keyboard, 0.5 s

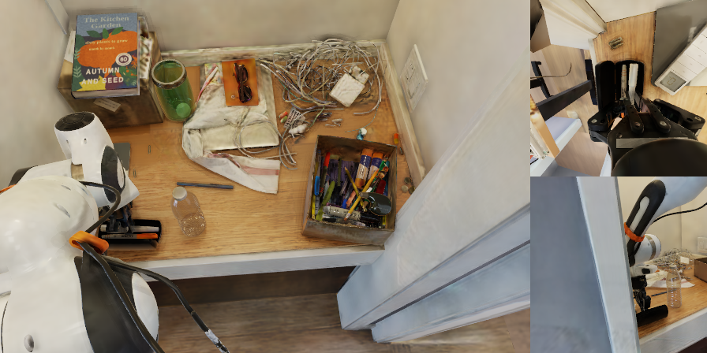R -338 919 336, 1 97 -23, 0 23 97, 20. Camera 943, 0 89 46, 100 0 0

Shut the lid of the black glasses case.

> d9 r48 s2 i2 z23
